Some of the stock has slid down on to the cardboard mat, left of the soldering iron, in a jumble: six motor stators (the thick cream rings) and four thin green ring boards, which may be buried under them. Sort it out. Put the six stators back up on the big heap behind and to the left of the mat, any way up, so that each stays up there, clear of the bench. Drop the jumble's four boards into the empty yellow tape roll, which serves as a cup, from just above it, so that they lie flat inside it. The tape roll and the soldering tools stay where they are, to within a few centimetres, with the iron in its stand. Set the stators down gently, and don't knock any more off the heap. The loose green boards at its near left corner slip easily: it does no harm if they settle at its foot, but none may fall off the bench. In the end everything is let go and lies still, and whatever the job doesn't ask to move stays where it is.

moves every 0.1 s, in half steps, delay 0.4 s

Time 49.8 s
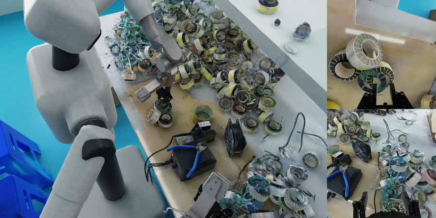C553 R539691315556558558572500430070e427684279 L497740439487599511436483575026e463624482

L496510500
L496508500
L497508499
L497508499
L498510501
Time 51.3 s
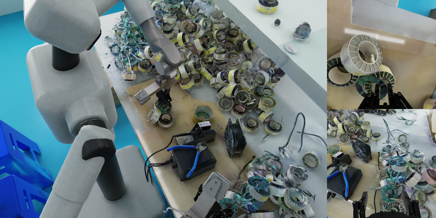C553 R539691315556558558572500430070e427684279 L496744440487598512437483576015e464628483

L500500500500500500504
hold
L506488499
L512476498499500498500
L535472492496500493500
L553474489495500491500
L578478484489500485500
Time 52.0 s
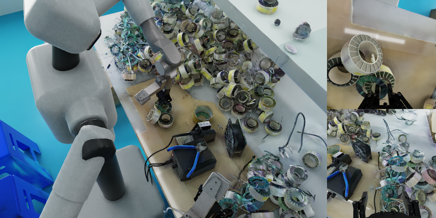C553 R539691315556558558572500430070e427684279 L496744440487598512437483575015e464628483

L596480479487500480500
L610486475483498477500
L617490471482500476500
L602494478484500479500e512540500
L585498480489498484500e511542499
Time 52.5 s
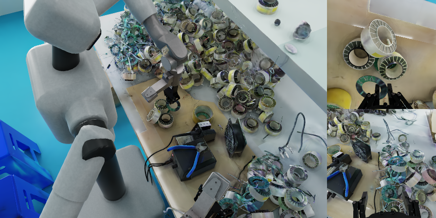C553 R539691315556558558572500430070e427684279 L508739437494600506436492577015e464627483

L564502483490498490500
L551504485493500492500
L535510489497500495500
L523516492
L511510496
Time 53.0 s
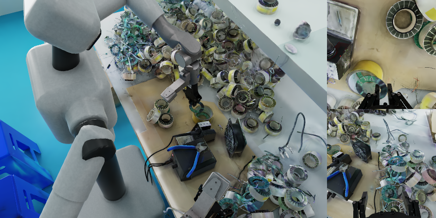C553 R539691315556558558572500430070e427684279 L533737432512599493436513576015e466634482

L504504500
hold
hold
hold
L500498500499500498516
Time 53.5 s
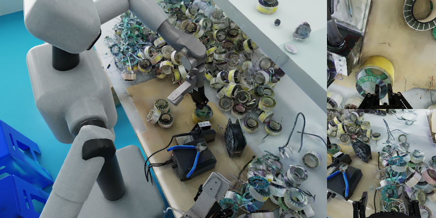C553 R539691315556558558572500430070e427684279 L539740430515598491437517576015e469638479

L500498500499500498516
L499500503500500500512
hold
hold
hold
hold
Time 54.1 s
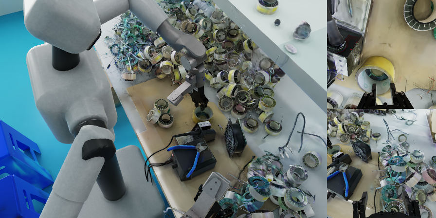C553 R539691315556558558572500430070e427684279 L539740429515598490437517576029e469638479

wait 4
L486488503
L471474509499500503500
L442474519501500506500
L421478526502500508500
L390488532502500512500
L376492540503500514500e434494567
L375498538502502515500e432502563
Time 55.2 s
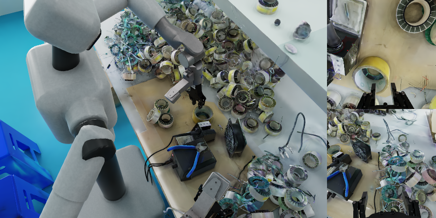C553 R539691315556558558572500430070e427684279 L535737431514599491437516576030e466636483

L386500529499500514500
L407504527501500511500
L428506522501500506500
L452514513
L467520507
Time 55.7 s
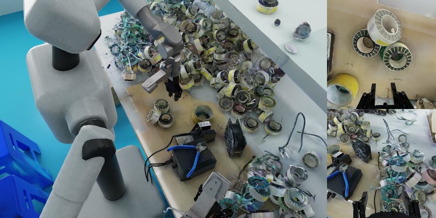C553 R539691315556558558572500430070e427684279 L508735440503600493436507576030e453632496

L483514503
L491506500
hold
hold
L498510497501500502500
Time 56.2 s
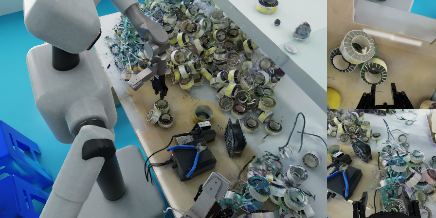C553 R539691315556558558572500430070e427684279 L494737445499600494436504576030e445632501

L498516497
L500520496
L501514497
L499514498
L502518499
L500522500
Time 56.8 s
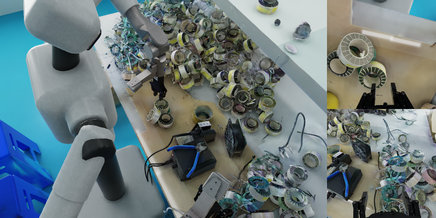C553 R539691315556558558572500430070e427684279 L493740444498600494436504576030e445633501

L500522500
L500516500
L500516500
L500518500
L499520498
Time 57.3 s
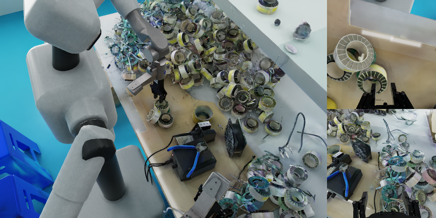C553 R539691315556558558572500430070e427684279 L493744444498600494436504576030e447635500

L499518498e504522500
L500510500501500502469e501518502
L502502499499500503469
L504498500500500500481
L504498500500500500484
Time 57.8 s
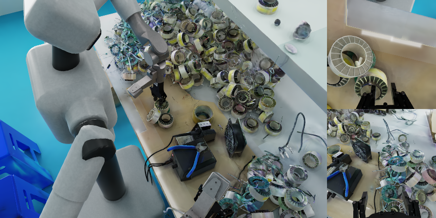C553 R539691315556558558572500430070e427684279 L493748443498600494436503577030e448637500

L503498498500500500484
L503498498500500500484
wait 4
L500482500
L501464502
L504446503
L503440505499498498490
L506422519500496496490
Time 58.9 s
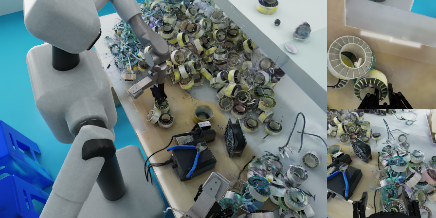C553 R539691315556558558572500430070e427684279 L493748443497600494436502577017e448638500

L509406532499496494490
L513394557498494492490
L516390578500492491490
L519400599500490491490
L521410607500490491490
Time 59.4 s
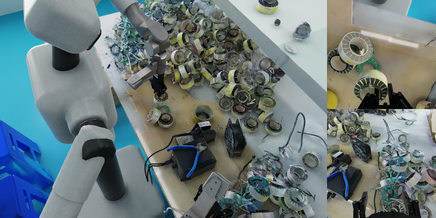C553 R539691315556558558572500430070e427684279 L493734446497600494434502575017e442632503

L522426621500488491490
L522434625497488490490e440488508
L521454632498488492490e455494505
L521470640501488493490
L515502625500490496490
